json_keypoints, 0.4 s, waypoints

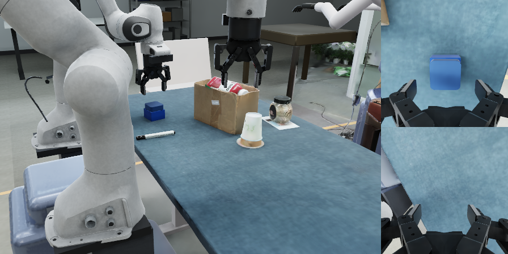R 338 -245 294, -1 0 -100, 91 -42 -1, 68. L 324 335 117, 1 0 -100, -99 -15 -1, 85. Camera -143 -932 518, 41 83 -38, 90 -44 1
{"right": {"points": [339.5, -245.2, 413.7, 298.5, -226.5, 294.1, 378.2, -263.8, 293.3]}, "left": {"points": [323.0, 334.6, 236.8, 271.7, 326.9, 116.5, 375.5, 342.6, 117.1]}}

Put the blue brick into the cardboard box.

{"right": {"points": [340.8, -244.9, 415.2, 300.1, -226.3, 295.5, 380.0, -263.6, 295.0]}, "left": {"points": [322.6, 336.8, 207.0, 271.4, 329.0, 86.6, 375.2, 344.7, 87.3]}}
